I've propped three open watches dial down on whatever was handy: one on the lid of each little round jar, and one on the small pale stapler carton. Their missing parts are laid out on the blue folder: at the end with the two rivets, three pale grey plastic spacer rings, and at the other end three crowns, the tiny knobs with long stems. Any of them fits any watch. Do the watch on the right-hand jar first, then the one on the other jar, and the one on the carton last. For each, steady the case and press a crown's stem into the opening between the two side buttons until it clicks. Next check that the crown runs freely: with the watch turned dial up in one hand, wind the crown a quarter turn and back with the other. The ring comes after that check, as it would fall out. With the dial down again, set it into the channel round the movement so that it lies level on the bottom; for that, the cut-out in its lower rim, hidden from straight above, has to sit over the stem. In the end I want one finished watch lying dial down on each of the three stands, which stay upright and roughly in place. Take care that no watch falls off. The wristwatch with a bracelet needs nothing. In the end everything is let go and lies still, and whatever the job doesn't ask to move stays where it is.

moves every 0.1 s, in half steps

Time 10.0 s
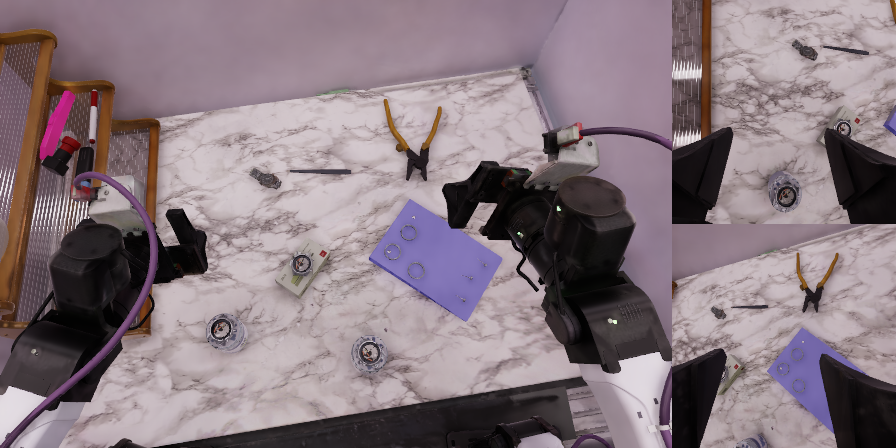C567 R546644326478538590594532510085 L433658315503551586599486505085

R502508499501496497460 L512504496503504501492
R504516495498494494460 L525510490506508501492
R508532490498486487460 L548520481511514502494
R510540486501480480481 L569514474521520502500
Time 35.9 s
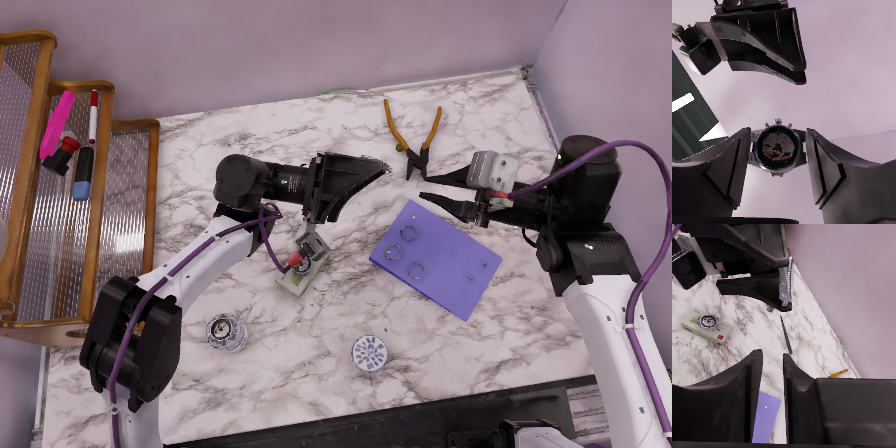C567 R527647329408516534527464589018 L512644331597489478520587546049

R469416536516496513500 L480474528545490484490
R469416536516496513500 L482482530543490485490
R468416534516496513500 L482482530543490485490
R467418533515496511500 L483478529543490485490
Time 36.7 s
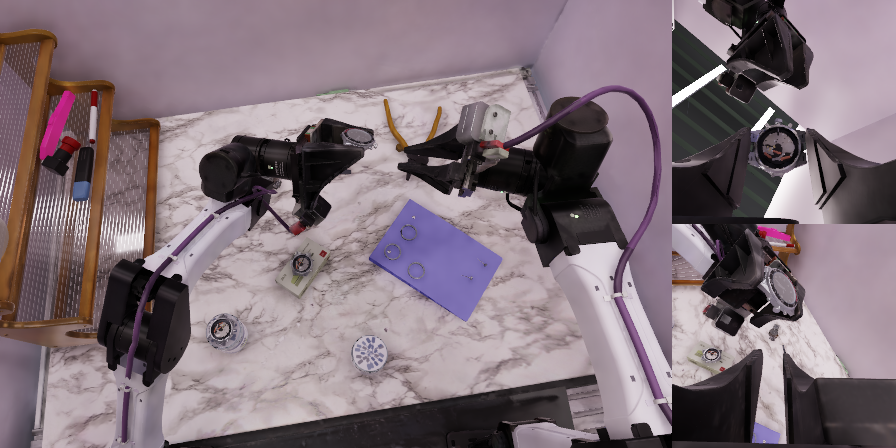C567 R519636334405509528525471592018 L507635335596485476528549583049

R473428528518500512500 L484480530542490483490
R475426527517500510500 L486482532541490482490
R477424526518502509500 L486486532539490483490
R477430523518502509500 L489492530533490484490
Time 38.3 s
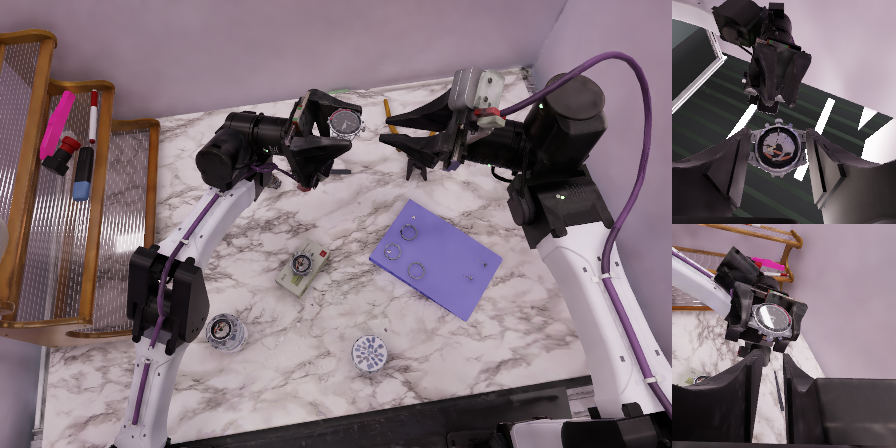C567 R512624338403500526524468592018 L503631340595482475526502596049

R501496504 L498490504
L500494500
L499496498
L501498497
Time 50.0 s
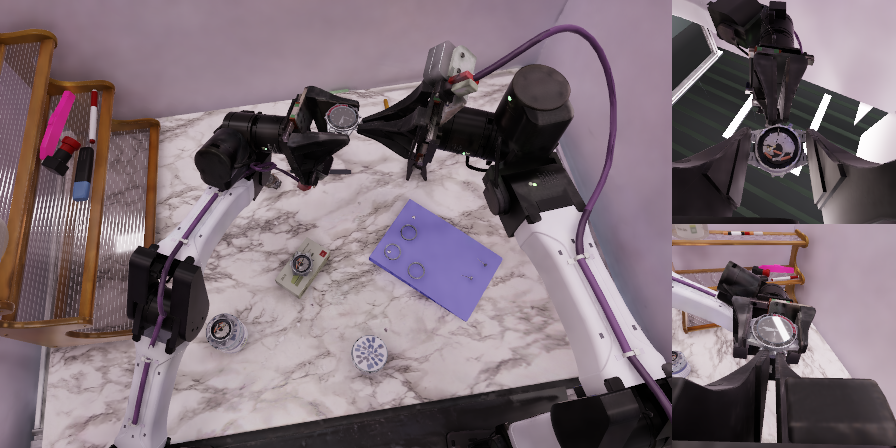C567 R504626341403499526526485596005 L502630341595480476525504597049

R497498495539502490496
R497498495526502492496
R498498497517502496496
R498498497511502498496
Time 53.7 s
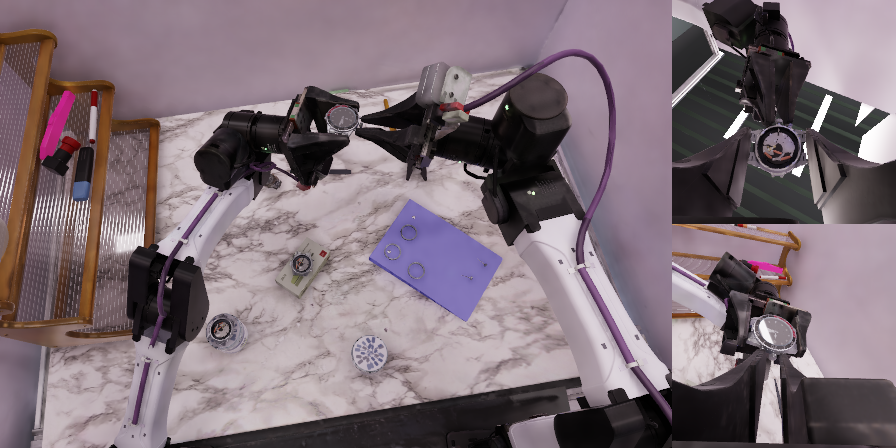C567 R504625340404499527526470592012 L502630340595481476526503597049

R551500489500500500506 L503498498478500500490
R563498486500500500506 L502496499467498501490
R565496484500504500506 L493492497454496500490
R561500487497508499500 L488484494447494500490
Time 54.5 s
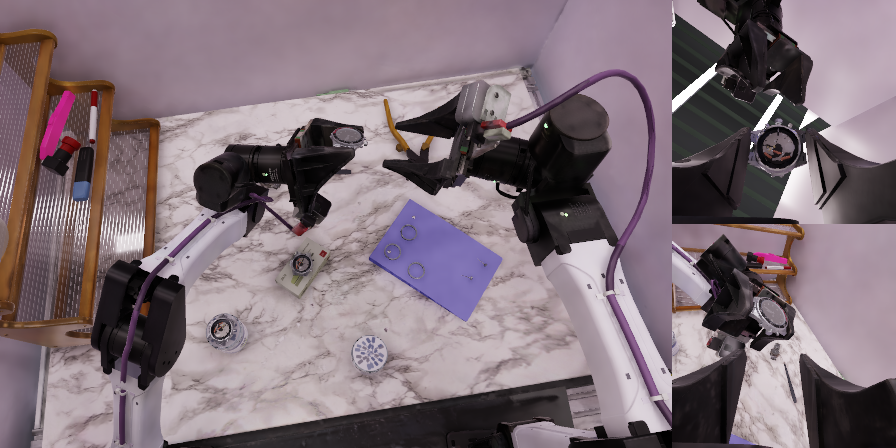C567 R514629334404501529528477593048 L504634334596478484525545586049

R528560505461526500500 L487500492437490493490
R529560507460530498500 L487502492437488493490
R530560508462532497500 L487504492435488491490
R531564510462532497500 L486504490435488491490
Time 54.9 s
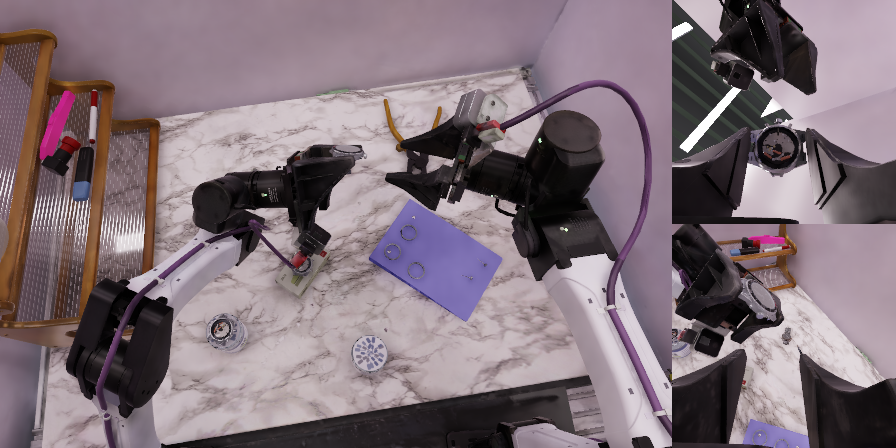C567 R517636333408507538537492592048 L504637330596475493523568570049

R530568508462532497500 L486504490437488490490
R527568508461532496500 L486510490437488490490
R526566506461532496500 L486514487437486490490
R525566505462530495500 L485518486437486490490
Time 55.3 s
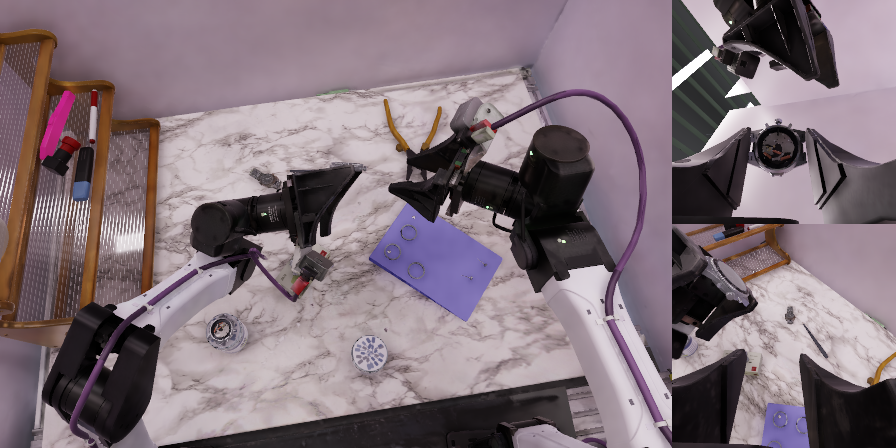C567 R519645333413516547549506587048 L504639326596472504522585548049

R526568502462530495500 L485520486436486488490
R527570501464530493500 L485520486436486488490
R527570501464530493500 L485526486435486487490
R527568501464530493500 L484530484435488487490
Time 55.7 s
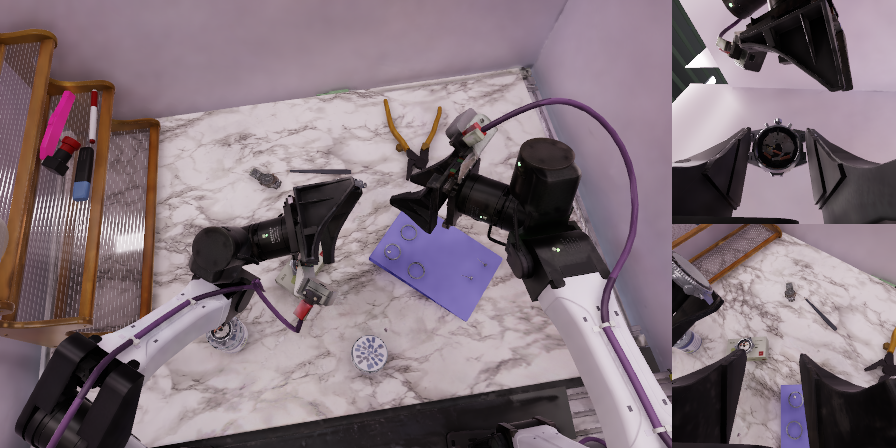C567 R521654331419527553558518579048 L504642321595472516524594523049

R527566501465530492500 L485532481437488486490
R528568498464530491500 L485534481437488486490
R527570496466530489500 L486534480438486484490
R528570495466530489500 L487536477437486483490
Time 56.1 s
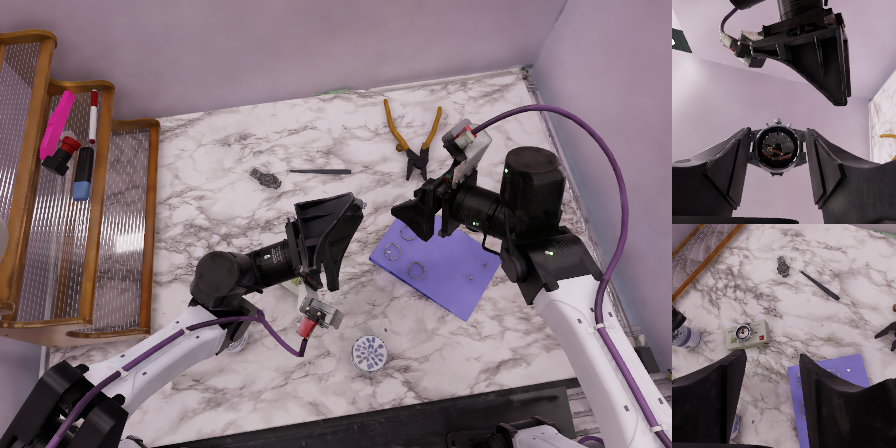C567 R523662330427538556567528569048 L504647316593475527528596496049

R529570497468530488500 L487538477439486482490
R529568497466532487500 L486540476439486482490
R529570497468530486500 L486542476439486482490
R529572497467530484500 L487542475439484482490
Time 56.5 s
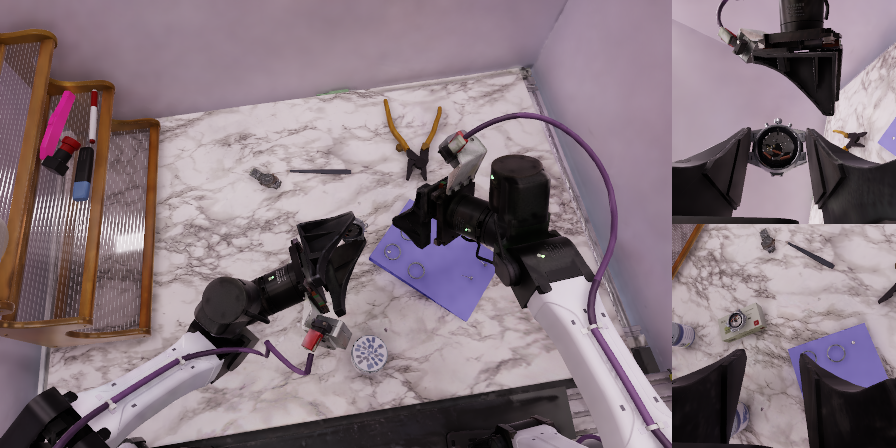C567 R525670328435550558576532557048 L505652310590479538534589470049

R531578496466530482500 L489544474439484479490
R532582497463530482500 L491546472439484479490
R530588498463530482500 L490550471439482479490
R530592498462530480500 L488552472439482479490
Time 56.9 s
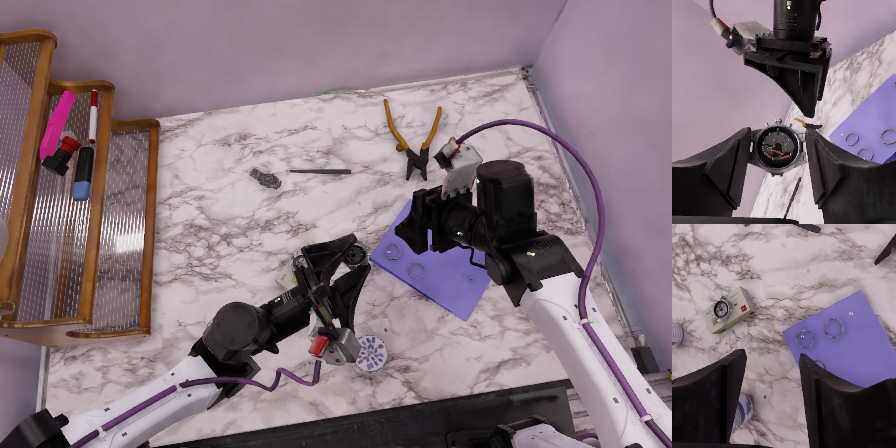C567 R527678326446562557584534543048 L507659304587486548541575449049

R529588497465528478500 L488550469441480478490
R530586494465528478500 L491550470441480478490
R533582494466528475500 L493554468441478478490
R534582496467528474500 L494556467442478477490
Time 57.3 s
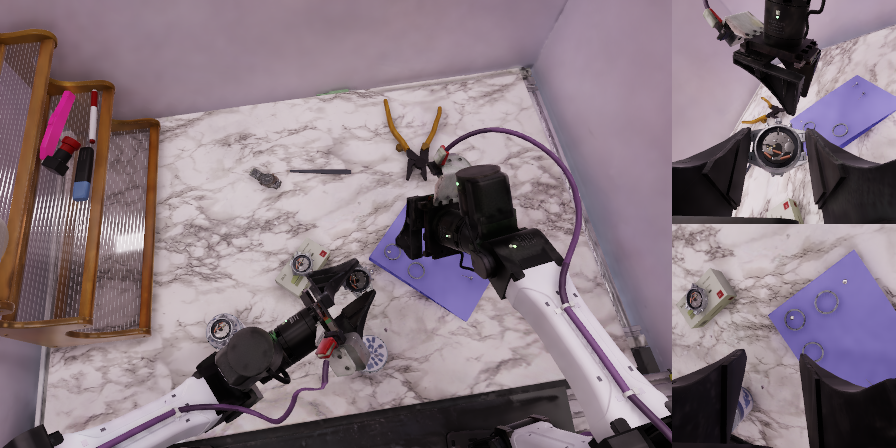C567 R529688324457575551590531530048 L508666298582494557550556434049

R534578496468526471500 L495560465442474477490
R532570497471526472500 L495562465442472477490
R532564500473524472500 L498562462442470477490
R529558504475524471500 L498566462445468477490
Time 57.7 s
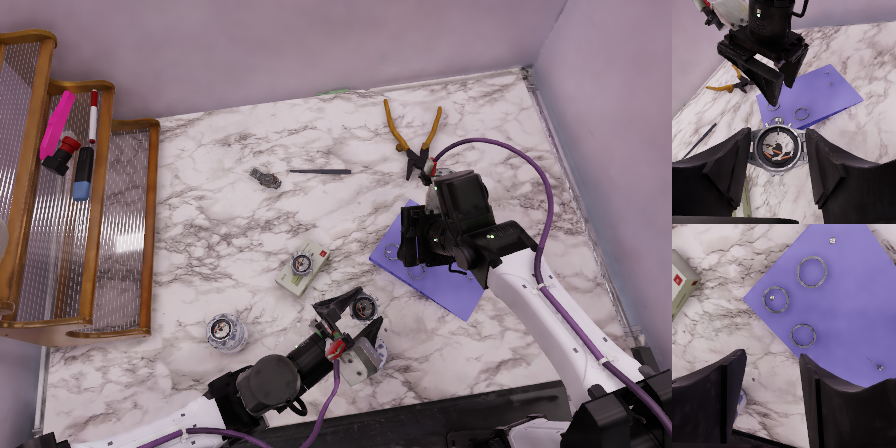C567 R531699321471586542595524518048 L511675290576505564559534427049

R531554506477522470500 L500572461446464479490
R529554504480520470500 L503580462448462480490
R527540503486516476500 L498570477459468487490
R525536505489514481500 L498566487468470488490
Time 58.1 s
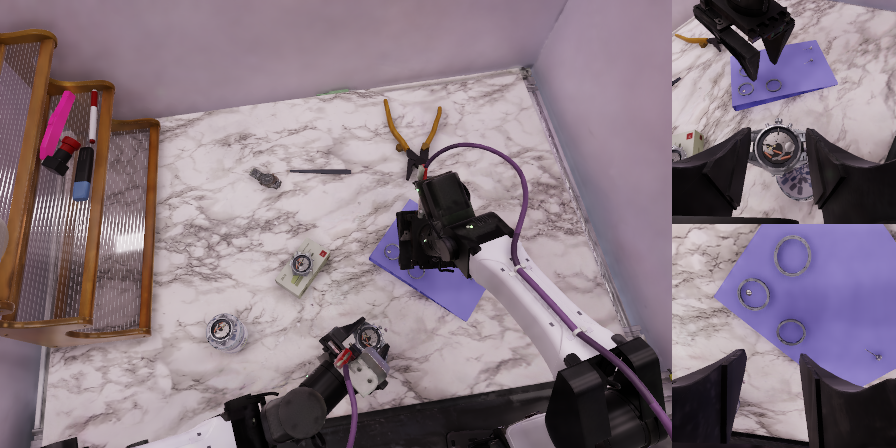C567 R533705320482592535598515511048 L512684282569516570568516429049

R523532508491514484500 L498550494476472487490
R520532511493512486500 L504542492481474486490
R518530509493510486500 L507532495485480486490
R516526509495508489500 L506524501491484487490
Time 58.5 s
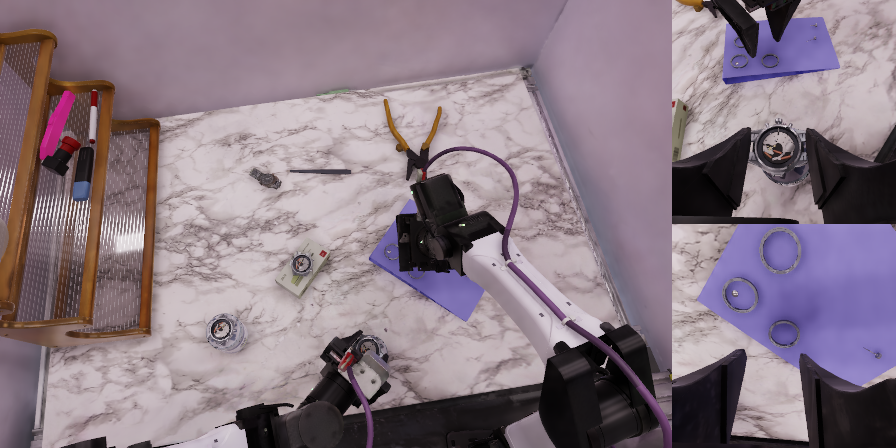C567 R534709319487594532599511508048 L512692279562524575575509435049

R515522511496508491500 L506516508495486486490
R515520511497506492500 L507514507496490488490
R514522510497506492500 L509510506497492485490
R514522510497506492500 L509504506499492484490
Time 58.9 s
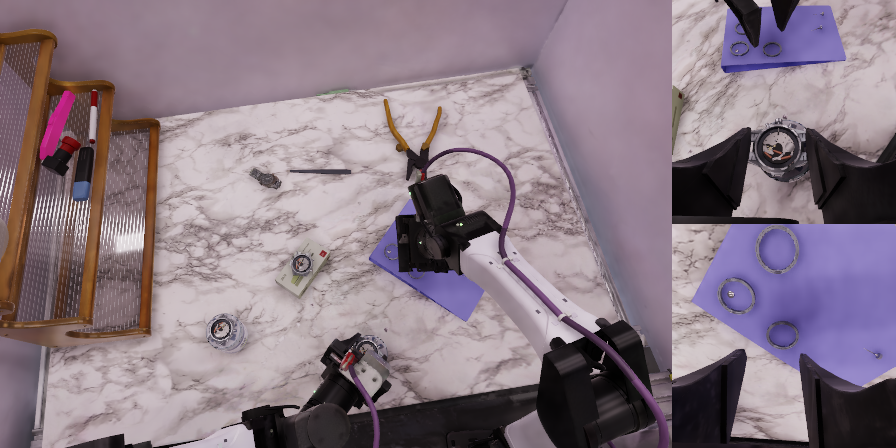C567 R534710319489594531599509507048 L512697279559526577578507438049

R512522511500506493500 L509500506499494484490
R512524511500506493500 L508504504500494486490
R512526511500506493500 L506508505501496487490
R514526510498506494500 L506506505501496487490
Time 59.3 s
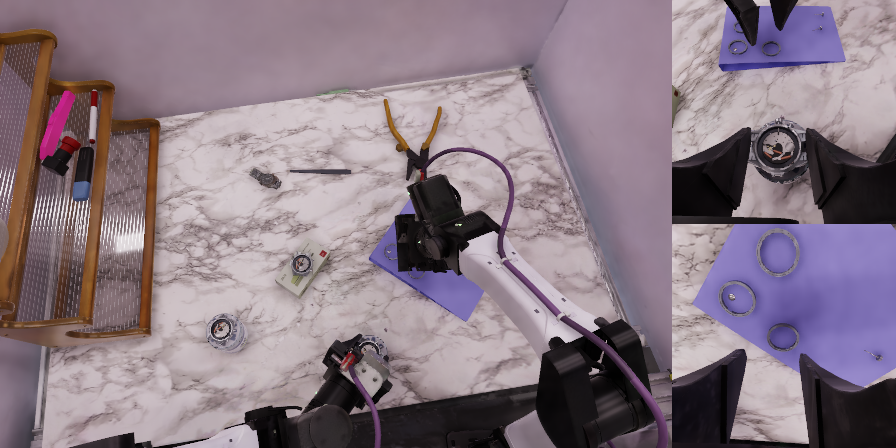C567 R534710320489594532599509507048 L512698279558526577579506439049

R515528507498506494500 L505502507501496487490
R516526506495506493500 L502498506502496489490
R516526506495506493500 L502498506502496489490
R516524506495506493500 L499500506500496490490
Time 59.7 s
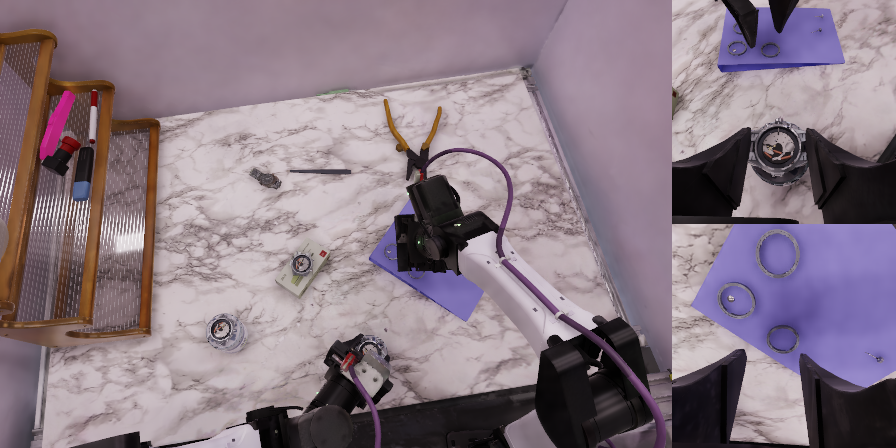C567 R534711320489594532599509507048 L513698279558525577579505439049

R516522506498506494500 L499502506500498490490
R515518507498506494500 L499502506500498493490
R512510506 L499500506500498493490
R508504504 L501494504501498494490
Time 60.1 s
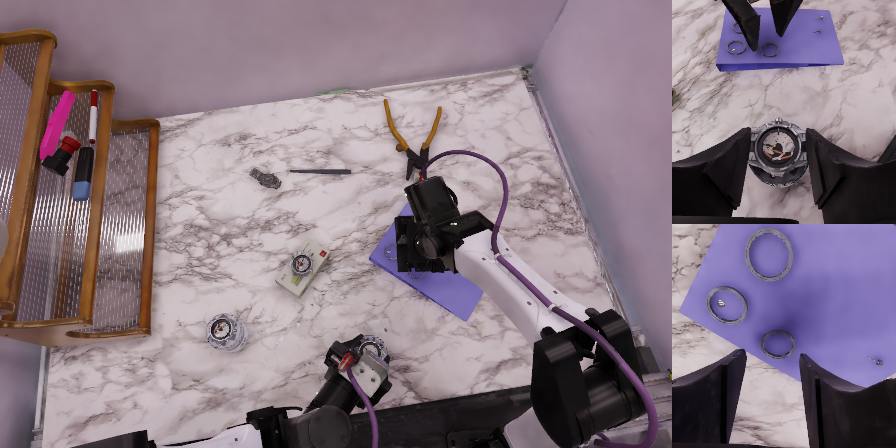C567 R535714320492595531600506505048 L513699279559523578579503439049

R506502501 L501494504
R504498502 L498498504
hold
hold
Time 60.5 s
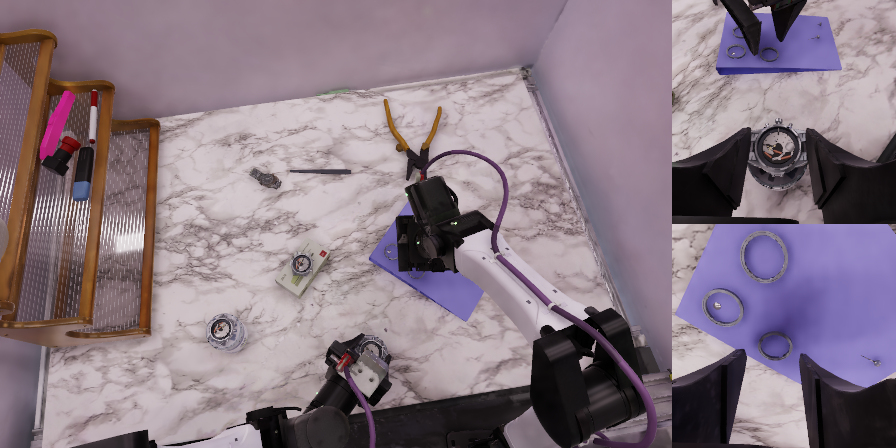C567 R535714320493595531600506504048 L513698279559521578580501440050

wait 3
R499504498501498502500 L499504498
R499510498500496500500 L499506498
R499516498 L499510498
R499518498500494500500 L498512501
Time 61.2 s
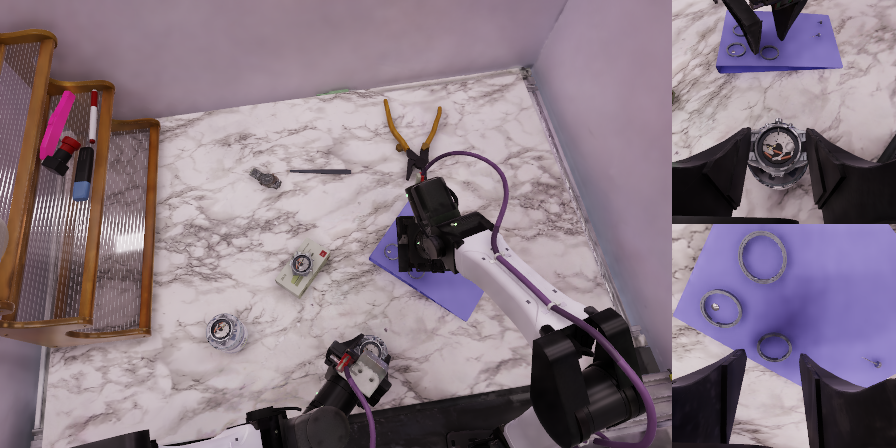C567 R536715321493595531600506504048 L513699279559522578580502440050

R499518498500494500500 L500510500
R499520498500494500500 L501508502
R499520498500494500500 L503506501
R497518499500494500500 L503504501
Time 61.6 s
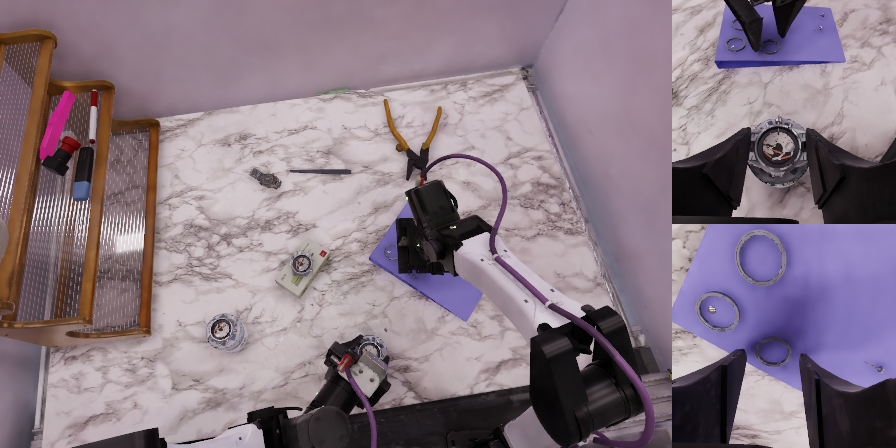C567 R536717320493594532600506504048 L513701279558523578580503440050

R499516498498494501500 L503502501
R497512499498494501500
R499510498498494501500
R498508497497494499500
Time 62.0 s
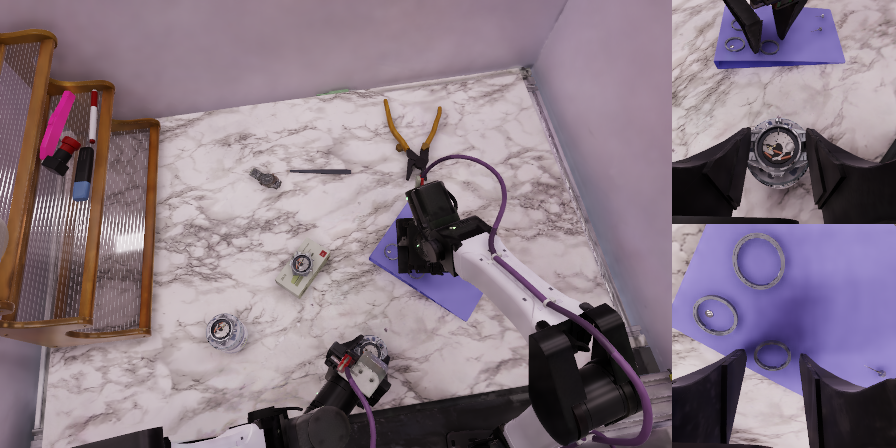C567 R536718321493594532600506504048 L513701279558522578580502440050

R497508495497494499500
R497508495497494499500
R497506495498494501500
R497504495
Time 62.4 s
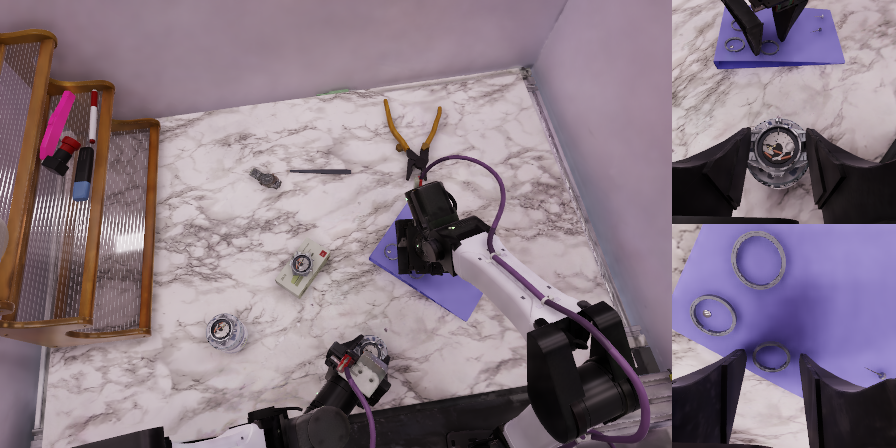C567 R536719321493595531600506506048 L513701279559522578580502440050

R496502498
hold
hold
hold
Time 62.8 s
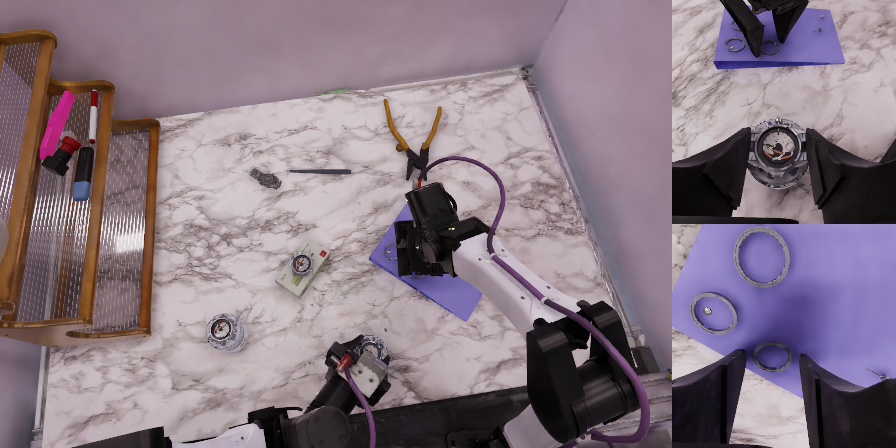C567 R536719320492595531600507507048 L513701279559522578580502440050

hold
R500498500500500500479 L500500500500500500529
R500498500500500500479 L500500500500500500529
R500498500500500500485 L500500500500500500527
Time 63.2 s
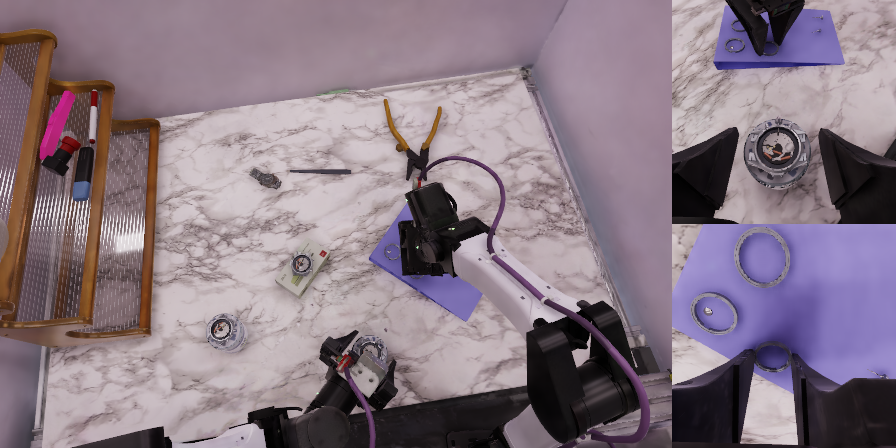C567 R536719320491595531600507507033 L513701279559522578580502440074

R500498500500500500495
R500498500500500500495
R500498500500500500495
R500498500500500500505
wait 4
R500492500 L499496498
R500488500 L499492498
R494472492500490500500 L499476498
R490456485501482502500 L498460501
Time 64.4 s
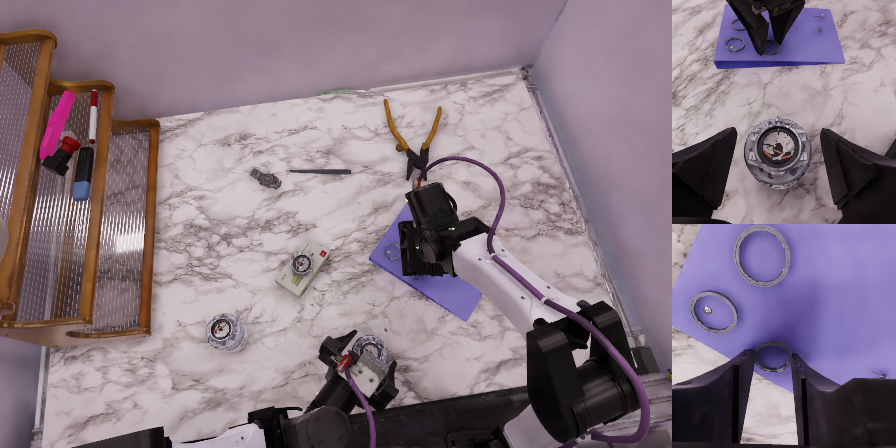C567 R536719320492595531600506508033 L513701279559522578580502440077

R483442475504468502500 L497442502
R477428470508456504500 L499424506
R467422467510448508500 L495424506499506498500
R464426459507442507500 L488434508498514504500
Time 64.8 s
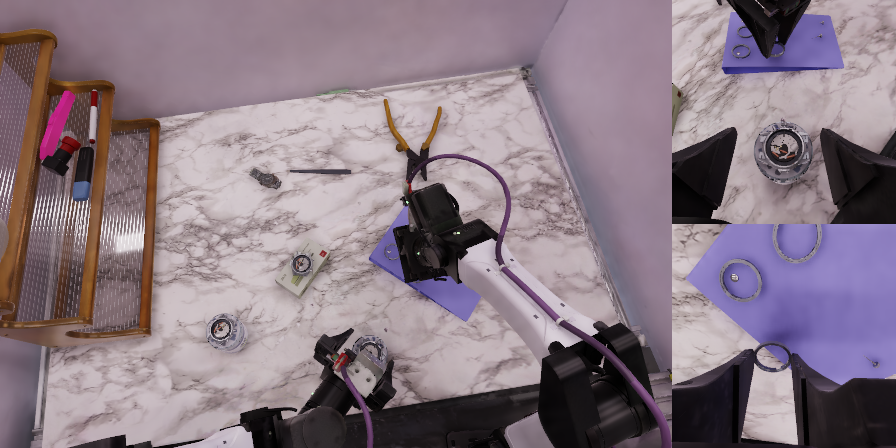C567 R534712316485594530596507526033 L511695279559523578579503439077

R467436455505442507500 L467454508496528512500
R468442454505440507500 L453470506496540519500
R468444454506440505500 L441488499495550525500
R467442455507440507500 L434508489494558531500
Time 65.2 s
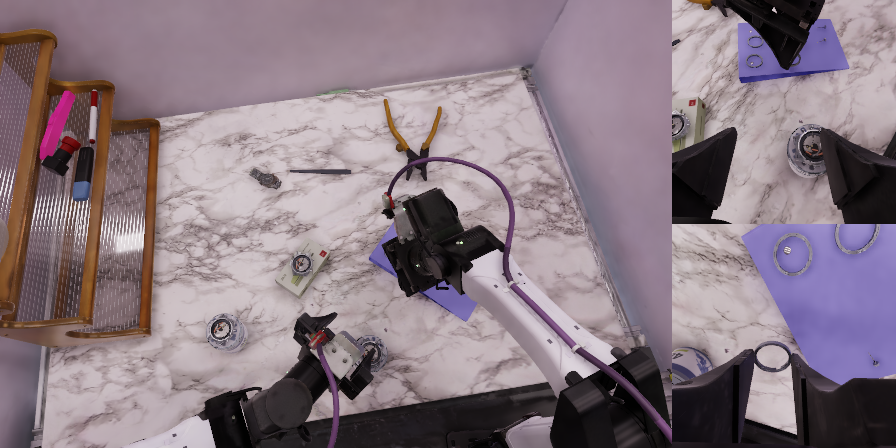C567 R530706310475594526586509551033 L502688284566527571572505431077

R467444455507440507500 L438520480492562535500
R467448455506440508500 L439522474492566535500
R467450455506440508500 L441522468492568535500
R465454453507440510500 L440522466492568535500
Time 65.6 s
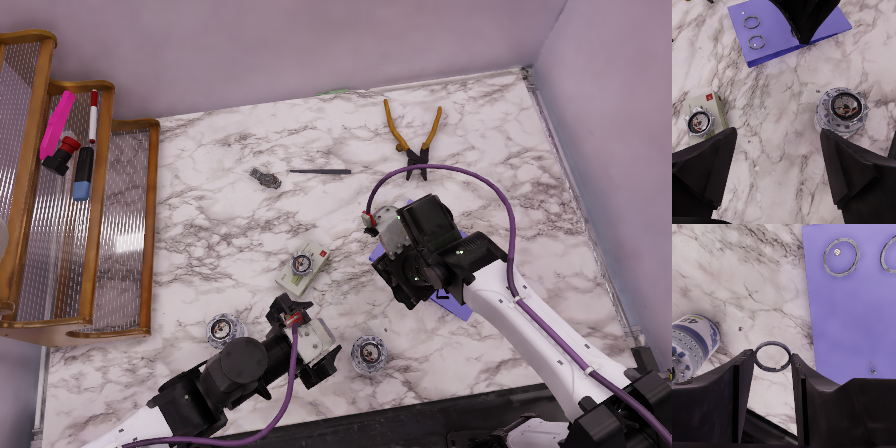C567 R526701304467593519568509572033 L491689286574539555555512417077

R466456451507438510500 L443520464493566536500
R466456451507438510500 L449508465497566534500
R466460451505438511500 L457492469506562533500
R466462451505440511500 L461482471513558533500
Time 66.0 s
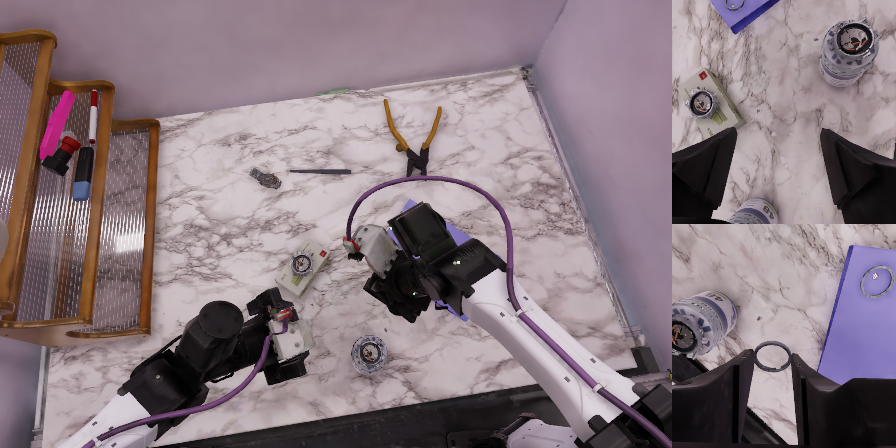C567 R522698298461591511545509589033 L481694285576554536532518407077

R466466451505440511500 L459486472515554536500
R468466450505440511500 L455488477513552537500
R466468448505438511500 L449490482511552536500
R466470448505438511500 L445494484506552537500
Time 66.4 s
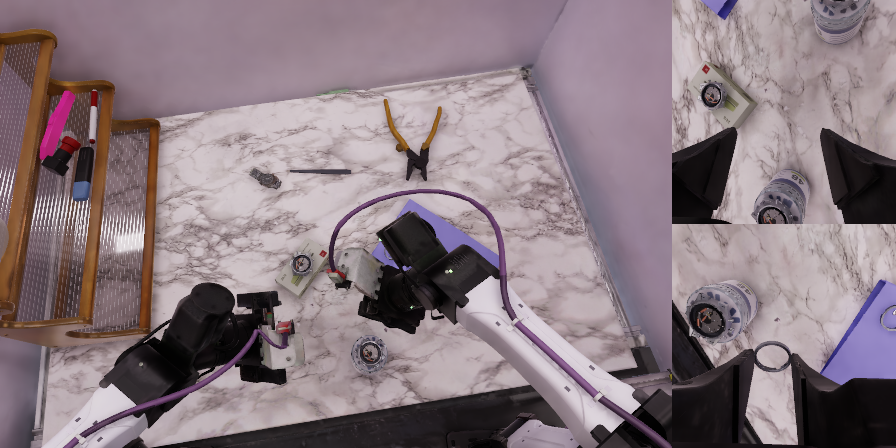C567 R518697292457590501519508598033 L473694285570566527509529405077

R468474447505438511500 L441502482499554537500
R468478447504440512500 L441504478492556535500
R469480448504440512500 L439502474484558530500
R469482448504440512500 L439500472478558525500
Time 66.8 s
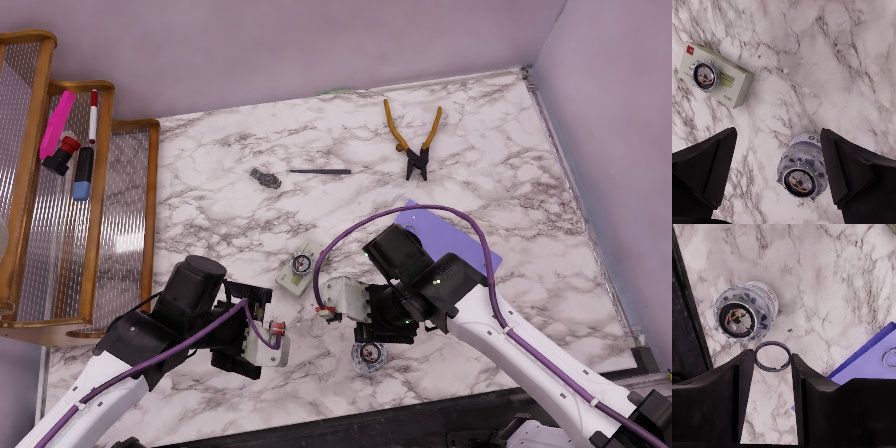C567 R513696286456589490491507599033 L463696287559579513484527405077

R469486448504442512500 L443496467471556515500
R471490452501448512500 L449494462468550507500
R476490458500456510500 L462490458470542502500
R481494462498464508500 L473484458471536493500
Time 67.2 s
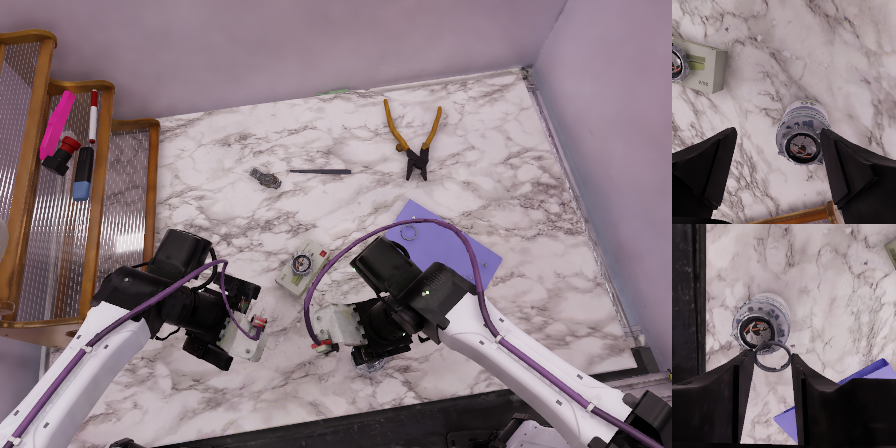C567 R510696281456588483468503595033 L454698287552585494464515408077

R483496465497468507500 L483480461472528488500
R486498469496472505500 L488478465474522487500
R488500469493476505500 L492478467475518485500
R490502471492478503500 L496476469475516485500
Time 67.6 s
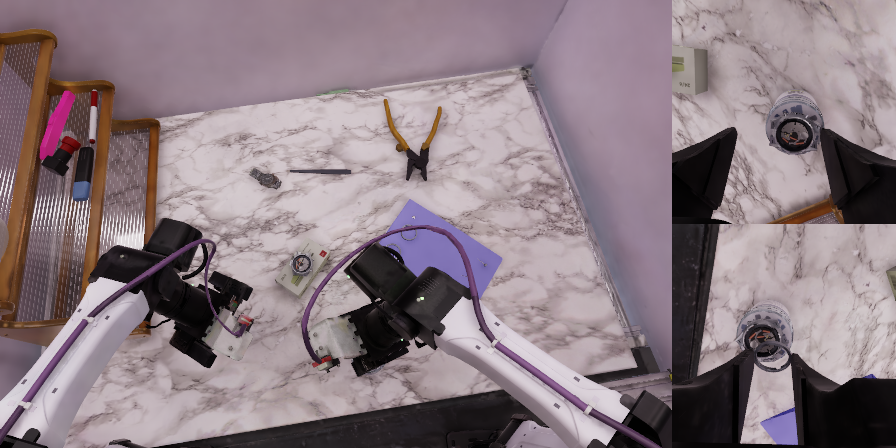C567 R508696279457588480458500591033 L450699286551585483456509411077

R491502472492482503500 L500474471478512486500
R492502471491482501500 L501472473478510486500
R491502470492482503500 L500472471477508484500
R492502471491486501500 L503470473480504485500
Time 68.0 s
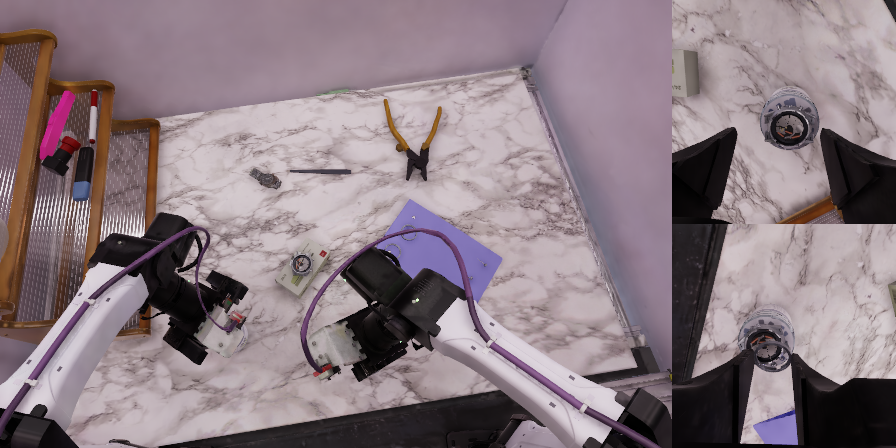C567 R507697278458588477451499587033 L448699286550583476451504413077

R495500475491490501500 L506472474483502485500
R497500478490494500500 L511472473485502486500
R498500480490496500500 L515470475486500487500
R498500480490496500500 L513470476486498487500
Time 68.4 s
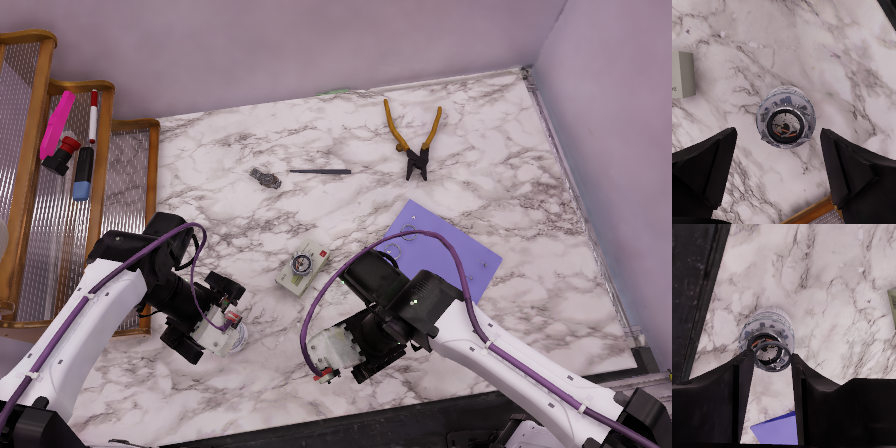C567 R506697278458587476449498586033 L447699286551582473449503414077

R498500480490496500500 L514472478486498487500
R499500481492496498500 L511476478488498489500
R499498488494498499500 L507482478487498492500
R499496496 L504490481489498495500
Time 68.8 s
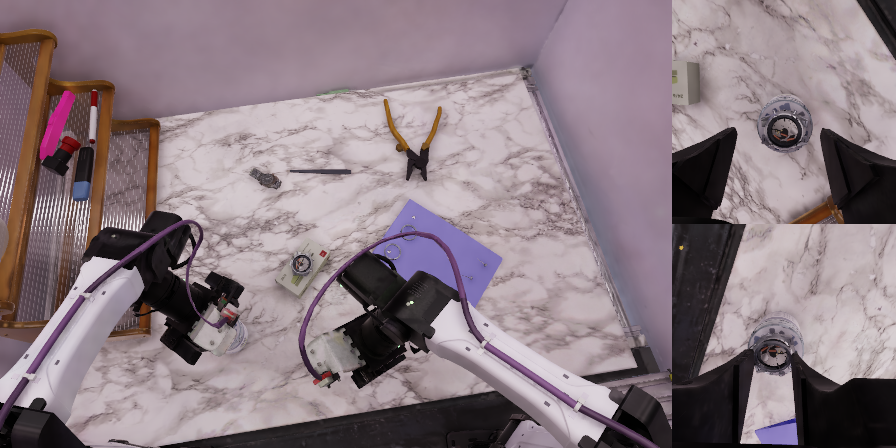C567 R506697275459587472447502585033 L448696284555578471450503413077

R498496501 L501494487493500500500
R498496504 L500500493
R498498504 L499502498
hold
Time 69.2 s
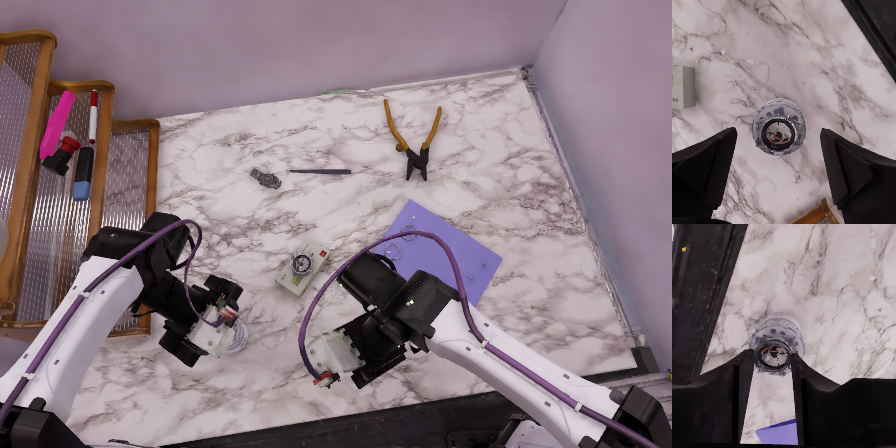C567 R506697275459587472447503585033 L449695283556577469451501413077

hold
hold
hold
L498502504
L498502504
L498502504
L497502502
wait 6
